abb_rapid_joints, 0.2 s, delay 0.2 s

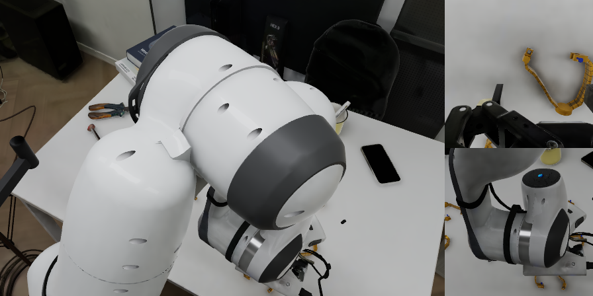R joints -23 25 0 -157 -15 181 -11, 335 -122 54, -2 0 -100, -5 100 0, 89. Camera -11 -190 962, 53 32 -79, 52 -85 0
MoveAbsJ [-22.8,24.6,-0.4,-157.3,-15.1,180.9,-10.8], vmax, fine, tool0;
g_MoveTo 88.6;

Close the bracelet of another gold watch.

MoveAbsJ [-21.5,23.8,-3.8,-161.4,-21.9,185.8,-19.5], vmax, fine, tool0;
g_MoveTo 88.4;
